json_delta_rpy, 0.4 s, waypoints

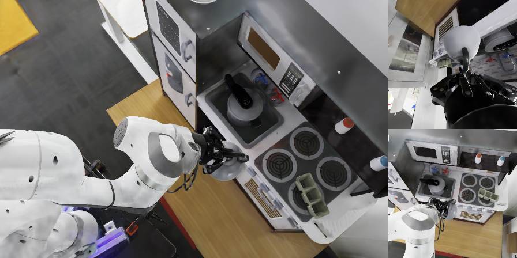R 491 -224 177, 52 -55 -66, 75 66 5, 16. Camera 269 -296 1056, 23 21 -95, 67 -74 0

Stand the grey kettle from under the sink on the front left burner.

{"arm": {"position": {"x": 84.8, "y": -99.5, "z": 3.9}, "rotation": {"roll": -2.5, "pitch": -0.3, "yaw": 7.0}, "grip": 0.00}}
